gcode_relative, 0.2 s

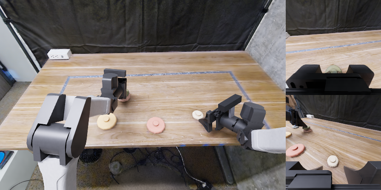R 402 -252 43, 82 43 -38, 48 -88 3, 74. L 576 144 57, 90 -17 -40, -18 -98 0, 23. Camera 15 49 626, 68 -2 -73, -4 -100 -1

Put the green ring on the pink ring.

T1 G91 G1 X0.0 Y0.0 Z0.0 A0.0 B0.0 C0.0 S73.9
T2 G91 G1 X-0.2 Y0.0 Z-4.3 A0.0 B0.2 C0.0 S0.0
